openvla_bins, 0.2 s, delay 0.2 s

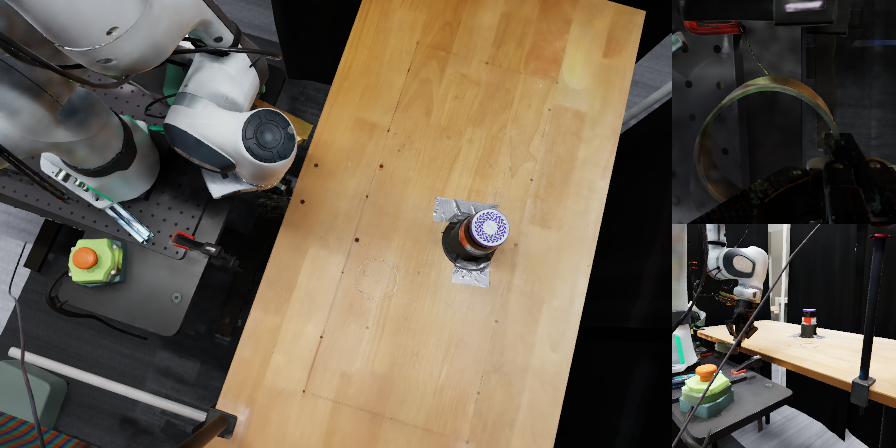R -166 -82 957, -24 9 97, 89 41 19, 4. Camera 949, 0 -22 -98

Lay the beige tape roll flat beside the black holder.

150 125 123 126 134 127 0
